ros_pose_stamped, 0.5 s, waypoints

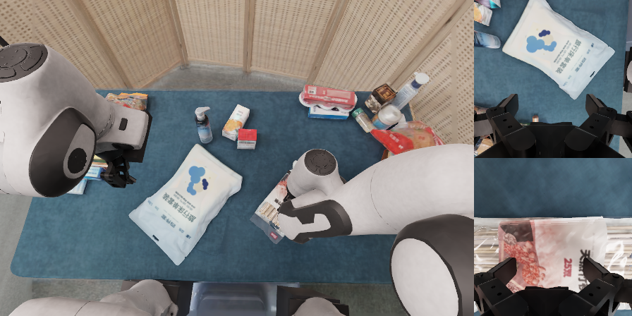R 364 -170 17, 0 0 -100, -82 57 0, 85. L 337 248 327, 3 -3 -100, -100 -1 -3, 85. Camera 143 -8 871, 38 4 -92, 9 -100 -1
right_pose: {position: {x: 0.3642, y: -0.1695, z: 0.0172}, orientation: {x: 0.463, y: -0.887, z: -0.001, w: 0.002}}
right_gripper: {position: 0.0850}
left_pose: {position: {x: 0.3370, y: 0.2480, z: 0.3267}, orientation: {x: -0.709, y: 0.705, z: -0.021, w: 0.002}}
left_gripper: {position: 0.0850}

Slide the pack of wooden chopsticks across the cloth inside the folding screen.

right_pose: {position: {x: 0.3747, y: -0.2288, z: 0.0172}, orientation: {x: 0.468, y: -0.884, z: -0.002, w: 0.001}}
right_gripper: {position: 0.0849}
